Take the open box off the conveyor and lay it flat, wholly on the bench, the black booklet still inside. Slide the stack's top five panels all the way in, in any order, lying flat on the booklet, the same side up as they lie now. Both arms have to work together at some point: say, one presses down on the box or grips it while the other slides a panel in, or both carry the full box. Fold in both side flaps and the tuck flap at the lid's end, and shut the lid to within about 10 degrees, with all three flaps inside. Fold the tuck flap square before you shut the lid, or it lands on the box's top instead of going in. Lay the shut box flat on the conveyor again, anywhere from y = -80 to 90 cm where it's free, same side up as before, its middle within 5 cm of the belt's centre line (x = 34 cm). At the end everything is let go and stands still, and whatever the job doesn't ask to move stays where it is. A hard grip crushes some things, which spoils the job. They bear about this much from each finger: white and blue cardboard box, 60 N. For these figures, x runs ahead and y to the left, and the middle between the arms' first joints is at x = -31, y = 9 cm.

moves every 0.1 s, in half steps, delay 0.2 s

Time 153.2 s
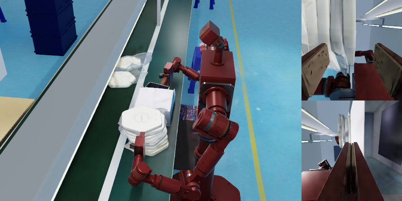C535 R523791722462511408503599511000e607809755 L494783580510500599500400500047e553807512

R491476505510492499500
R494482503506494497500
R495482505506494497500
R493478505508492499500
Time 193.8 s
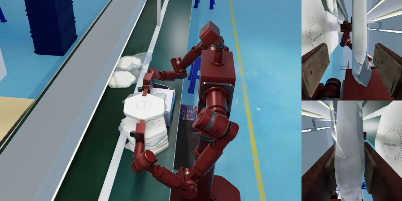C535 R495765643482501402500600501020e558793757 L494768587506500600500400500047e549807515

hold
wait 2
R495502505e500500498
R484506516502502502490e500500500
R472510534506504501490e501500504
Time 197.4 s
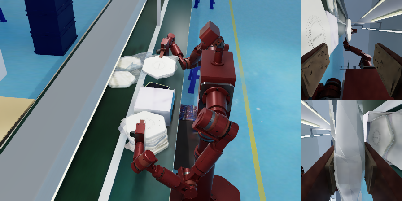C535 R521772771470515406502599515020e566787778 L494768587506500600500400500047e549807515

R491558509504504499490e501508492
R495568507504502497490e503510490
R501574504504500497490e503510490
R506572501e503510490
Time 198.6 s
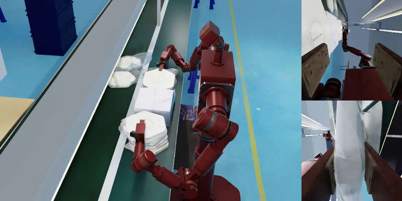C535 R521799773471520406503598520020e566790775 L494768587506500600500400500047e550807515

R498502488 L503508495
R499504476 L505516491
R498504474500498498490 L507520491500502498500
R498504474e518518487 L507518491
R498504472e525520488 L505518491
R498506474 L505518491500502500500
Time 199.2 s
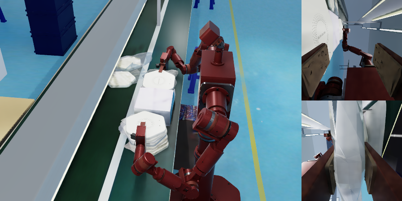C535 R520799769471519406503598519020e566793771 L495771585506499600500400500047e551807514

R498506474 L507518489
R498504474 L505516491
R496504474e523514493 L505518491500502500500
R496504474e532516496 L507518491
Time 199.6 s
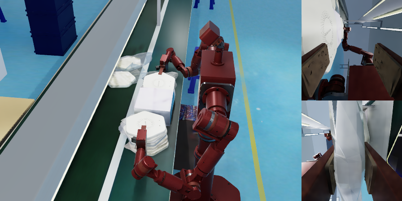C535 R520801763472520406503598519020e569797767 L496775583507499600500400500047e554808514

R498504474 L505518491
R496504472 L505520491500502500500
R496504472 L505518491
R496504472e528512496 L505518491
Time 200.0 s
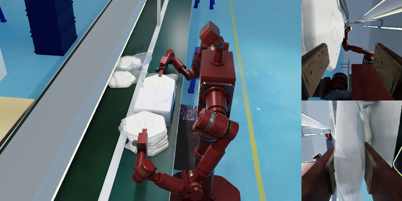C535 R520802757472520406503598519020e573800764 L497779581509499600500400499047e556808513

R496504474e537512503 L507520491500502500500
R499506476 L507518491
R498506474 L504518497
R496504472 L503520504
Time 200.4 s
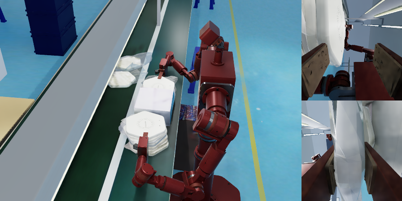C535 R519802751472519406503598519020e577803762 L498783579510499600500400499047e557809512

R496504472e524508497 L503520506
R496504474e529506502 L501520506
R498504474 L501520506
R498504472 L503520504
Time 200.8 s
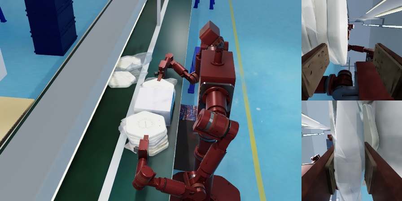C535 R518803745472519406503598519020e579805758 L498787579510500600500400500047e559809513

R496504472 L503520504
R497504476 L503518506
R497504476e514504496 L501510504
R496504472e515506494
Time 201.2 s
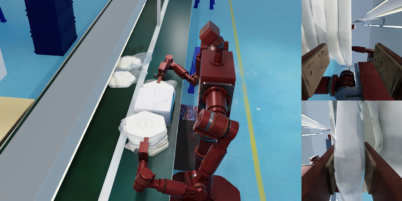C535 R517804740471520406503598520020e581807755 L499792580509500600500400499047e560809514

R496504472
R496504472
R496504472
R496504474
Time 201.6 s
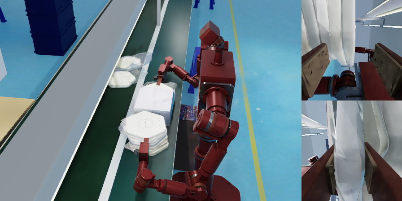C535 R516805734471520406503598520020e584808753 L499793580510500600500400499047e561810514

R496504474
R496504474
R496504474
R496504474
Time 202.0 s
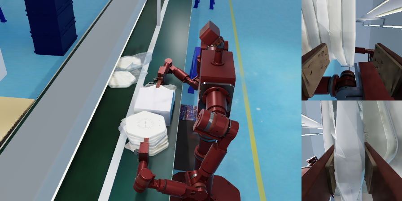C535 R515806729471520406503598520020e584809748 L499793580510500600500400500047e561810514

R496504472
R496504472
R496504474
R496504474
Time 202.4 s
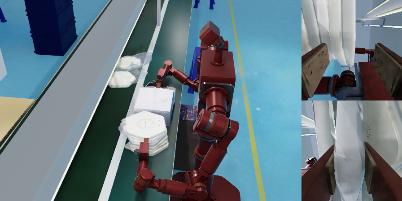C535 R515807723471520406503598520020e585811744 L499793580510500600500400500047e561810514

R496504472
R496504474
R498502486500498500521
R500500498500498500521
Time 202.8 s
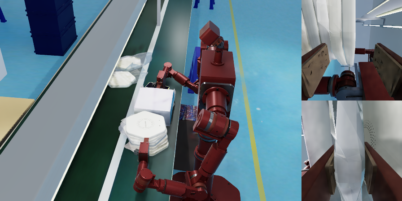C535 R514808717471520406503598520020e585812740 L499793580510500600500400500047e561810514

R500500500500500500509
hold
hold
hold
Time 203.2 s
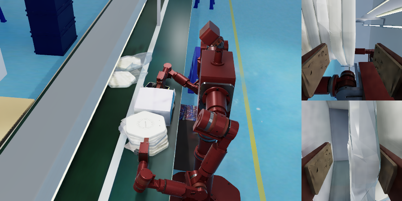C535 R514808716472520406503598520040e586812739 L499793580510500600500400500047e561810514

R501506504512500496500
R501512506521502491500
R501516508525502490500
R501516508525500490500
R501516506523500491500
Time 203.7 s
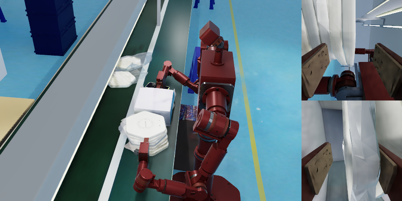C535 R514810717473530409507595529040e586811741 L499793580510500600500400500047e561810514

R501516506523502491500
R502508516514502496500
R502502526
R504500528
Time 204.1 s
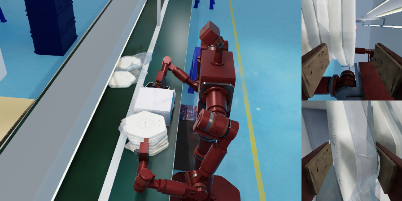C535 R514813718475547415514588545040e586811745 L499793580510500600500400500047e561810514

R504500528
R504500528
R504500528
R502500516
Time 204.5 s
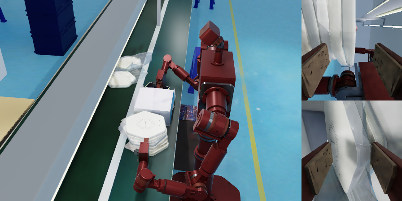C535 R515813724474547416514588545040e586810749 L499793580510500600500400500047e561810514

R499488504
R500476500
R500472502
R500472502
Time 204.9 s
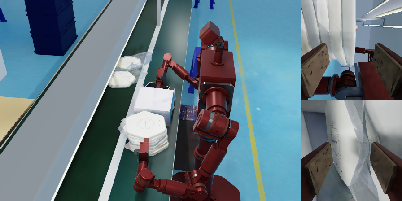C535 R515811727474547416514588545040e585809751 L499793580510500600500400500047e561810514

R500474502
R500474502
R498474502
R498474500498498500500
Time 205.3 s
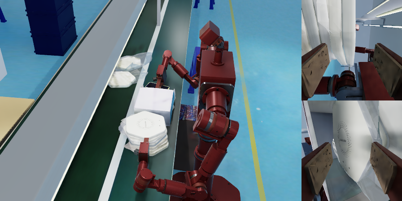C535 R516805727474547416514588545040e582808752 L499793580510500600500400500047e561810514

R500472500498496500500
R500472500498496500500
R500472498496496501500
R500472498
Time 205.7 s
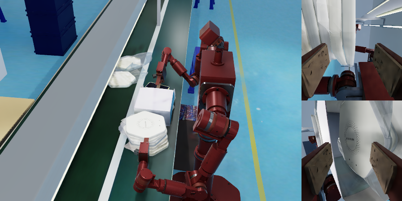C535 R515799727476546415513589544040e578806754 L499793580510500600500400500047e561810514

R500472500498498500500e495490519
R500474500498496500500e497490523
R500474498496496501500
R500472498496496503500
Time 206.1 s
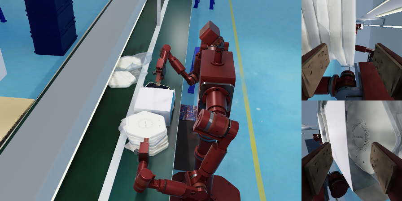C535 R515793727478544413512590543040e575804756 L499793580510500600500400500047e561810514

R500472498496496503500
R498472498496496501500
R498474500e495488523
R500474500498496500500e501488524
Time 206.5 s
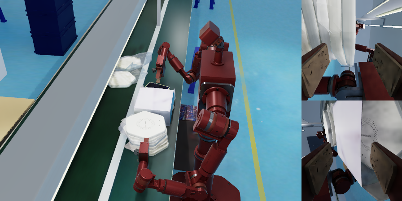C535 R515787727480542411509591540040e572802758 L499793580510500600500400500047e561810514

R502476498496496501500
R500484500
R500486500498498500460
R500484498498496500460
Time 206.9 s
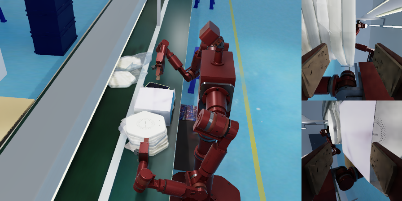C535 R515782727482540410508592539040e571800761 L499793580510500600500400500047e561810514

R498484498498498500487e500492516
R500484500e504492518
R500488500498498500500
R500488500
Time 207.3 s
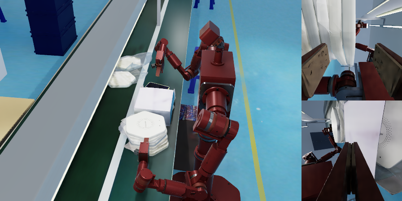C535 R515778726483538409507592537000e569799763 L499793580510500600500400500047e561810514

R500488500
R500490498500498500500
R500492498
R500492500498498500500
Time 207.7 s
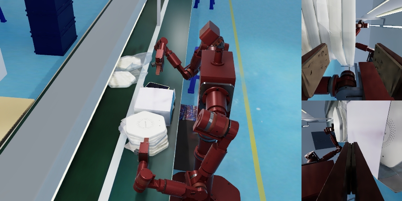C535 R515776726484537408507593537000e569798764 L499793580510500600500400500047e561810514

R500492500e506496511
R500494500e508496511
R500496500
R500494500
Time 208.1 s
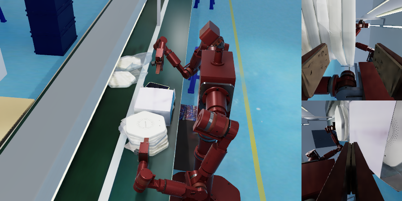C535 R515774726485536408506593536000e568797765 L499793580510500600500400500047e561810514

R500494500
R500496500498498502500
R500496500
R500496498
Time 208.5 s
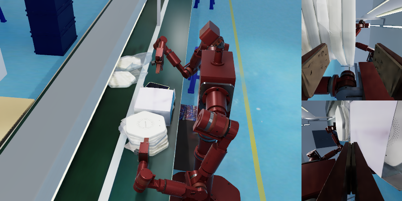C535 R515773726485536408506593536000e568796766 L499793580510500600500400500047e561810514

R500496498
R500494500
R500494500
R500496500
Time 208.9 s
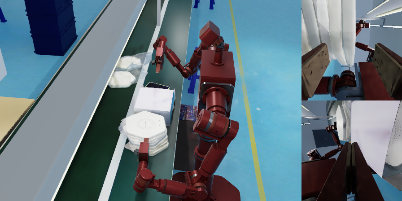C535 R515772726486535408505593535000e567796766 L499793580510500600500400500047e561810514

R500496500498500500500
hold
hold
hold
